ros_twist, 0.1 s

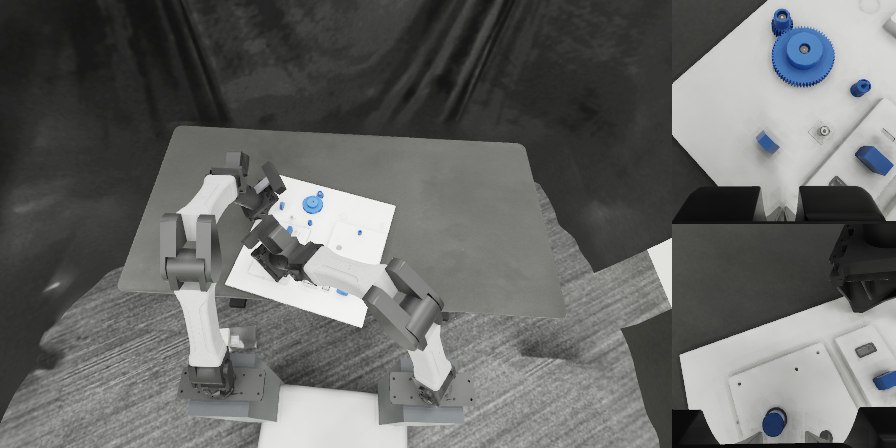R 290 142 39, 40 52 -75, 80 -60 0, 36. L 451 202 20, 24 -45 -86, -88 -47 0, 3. Camera -92 -14 961, 49 0 -87, 2 -100 1

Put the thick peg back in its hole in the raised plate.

right_twist: {linear: {x: -0.002, y: 0.001, z: 0.005}, angular: {x: 0.00, y: 0.00, z: 0.00}}
right_gripper: {position: 0.036}
left_twist: {linear: {x: 0.000, y: 0.000, z: 0.000}, angular: {x: 0.00, y: 0.00, z: 0.00}}
left_gripper: {position: 0.004}
